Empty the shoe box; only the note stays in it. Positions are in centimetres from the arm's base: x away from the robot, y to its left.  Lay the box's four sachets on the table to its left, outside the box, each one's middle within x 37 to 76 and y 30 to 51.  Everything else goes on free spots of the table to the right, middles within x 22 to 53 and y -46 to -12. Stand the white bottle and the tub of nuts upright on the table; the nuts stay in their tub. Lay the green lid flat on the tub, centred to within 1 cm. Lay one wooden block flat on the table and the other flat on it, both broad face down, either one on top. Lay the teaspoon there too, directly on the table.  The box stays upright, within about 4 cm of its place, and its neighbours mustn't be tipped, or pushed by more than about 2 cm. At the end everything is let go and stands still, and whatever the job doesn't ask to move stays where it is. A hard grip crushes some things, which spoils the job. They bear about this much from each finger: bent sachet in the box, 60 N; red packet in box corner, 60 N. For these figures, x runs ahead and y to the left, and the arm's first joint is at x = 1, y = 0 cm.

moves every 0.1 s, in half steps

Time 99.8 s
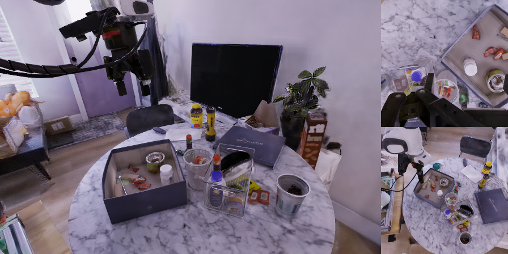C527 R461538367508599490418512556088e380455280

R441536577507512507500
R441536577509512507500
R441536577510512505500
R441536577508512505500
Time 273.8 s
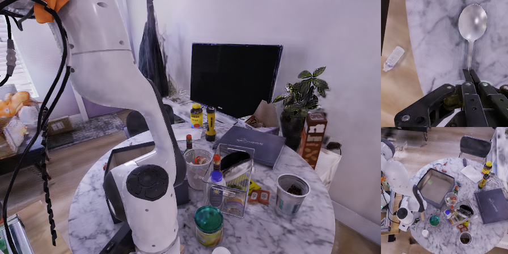C527 R476641308496600501542501591004e439476328

R529502493497498492496
R529500493497498492496
R527498492497498492496
R527498492497498492496
R527498492497498492496
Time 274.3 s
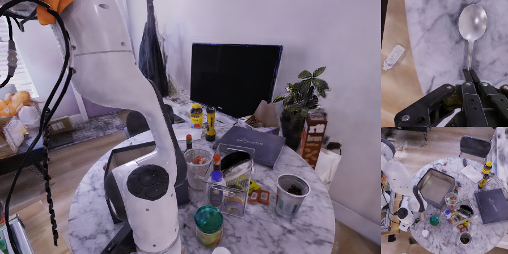C527 R477641308497600500542501591004e439476328

R523500492499498494496
R517500493
R511500495
hold
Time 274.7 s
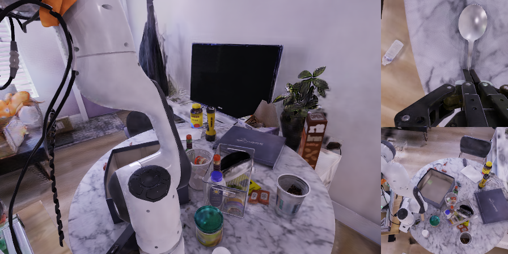C527 R480641307499600500542501591004e441477327

hold
R498500504
R496500502
hold
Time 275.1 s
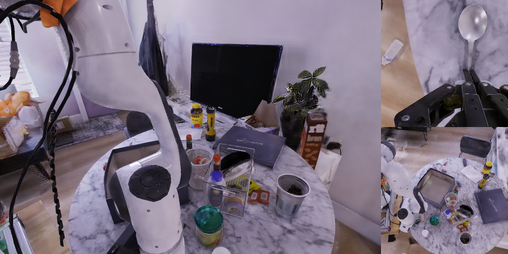C527 R480641307500600500541501591004e441477327

hold
hold
R498498500500500500514
R498498500500500500509
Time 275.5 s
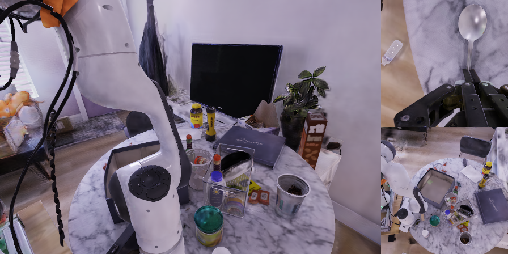C527 R480641307500600500541501591009e441477327

R498496500500500500508
R498494500
R498472500
R498450500
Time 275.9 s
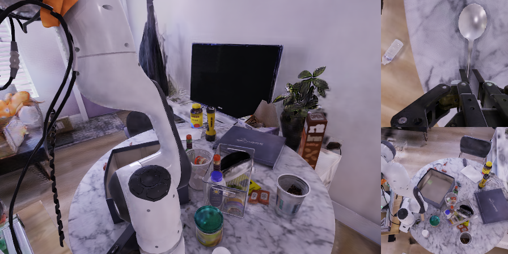C527 R480641307500600499541501591013e439476327

R498402502500500500537
R493360507502502500537
R480330518506504501534
R463366529512506503525e359388369
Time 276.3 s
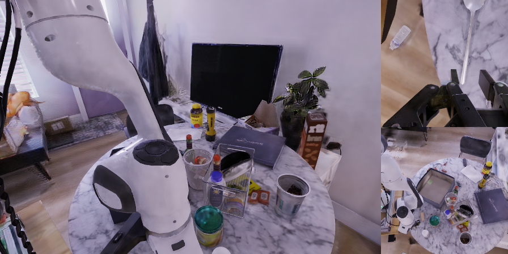C527 R487625303503600493538506592038e428467323

R447364533515508507516e364394228
R439380533517508510507
R443384527515508509500e378452186
R454402518511510507500e396470227
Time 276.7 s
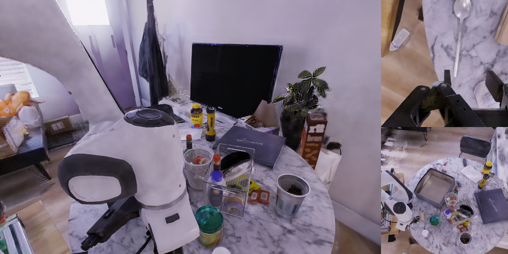C527 R484613307501600496537504593050e416457304

R465418509510510505500e410484273
R474434498508510501500e424494320
R478454496508510501500
R476476500506510503500
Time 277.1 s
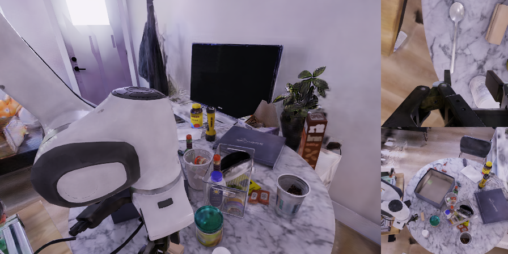C527 R483604308501600499539500592050e408454283

R476492500502508504500
R478500496498506504500
R481502492498504504500
R484500495
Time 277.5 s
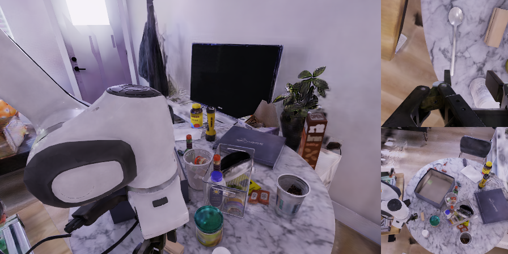C527 R481604308500600499540500592050e406455279

R490498495
R496498498
hold
hold
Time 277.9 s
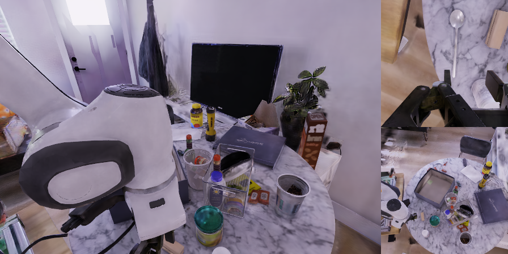C527 R480604307500600500541500591050e405455278

hold
hold
hold
hold
